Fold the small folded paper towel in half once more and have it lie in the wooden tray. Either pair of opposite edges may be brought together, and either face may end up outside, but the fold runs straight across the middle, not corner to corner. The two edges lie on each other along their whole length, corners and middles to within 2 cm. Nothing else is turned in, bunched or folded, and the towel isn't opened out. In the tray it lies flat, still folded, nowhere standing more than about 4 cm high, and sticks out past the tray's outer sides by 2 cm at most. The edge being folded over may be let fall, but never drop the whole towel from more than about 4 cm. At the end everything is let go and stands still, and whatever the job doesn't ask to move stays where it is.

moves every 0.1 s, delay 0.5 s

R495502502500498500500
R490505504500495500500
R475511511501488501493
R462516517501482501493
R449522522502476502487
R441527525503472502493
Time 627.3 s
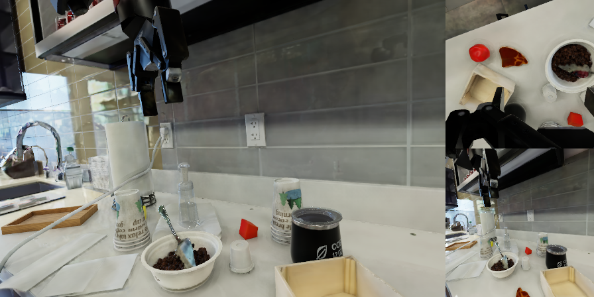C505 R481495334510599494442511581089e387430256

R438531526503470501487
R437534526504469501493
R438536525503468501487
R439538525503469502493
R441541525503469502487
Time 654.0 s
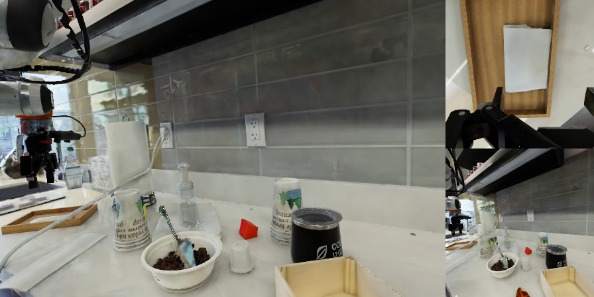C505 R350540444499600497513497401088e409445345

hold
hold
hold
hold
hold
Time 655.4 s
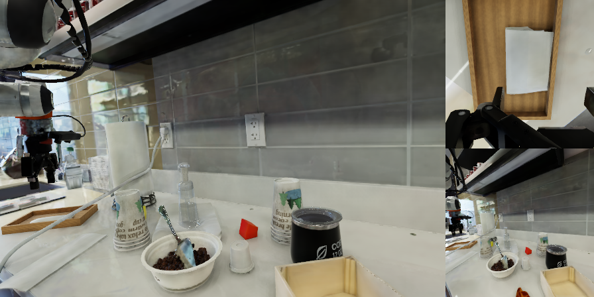C505 R351540445499600499514499401088e410444345

done
